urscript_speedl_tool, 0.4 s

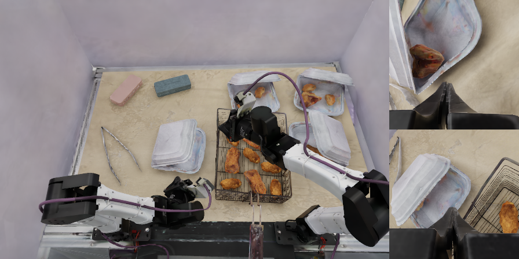R 49 792 465, -65 37 66, 76 37 54, 0. L -106 915 326, 17 40 90, 58 70 -42, 0. Camera 986, -5 87 50, 100 5 0

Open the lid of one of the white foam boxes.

speedl(in_tool([-0.003, -0.033, 0.056, 0.15, -0.04, -0.06]), a=5) # right
rq_move(255) # right
speedl(in_tool([0.004, -0.016, 0.055, 0.00, 0.00, -0.02]), a=5) # left
rq_move(216) # left
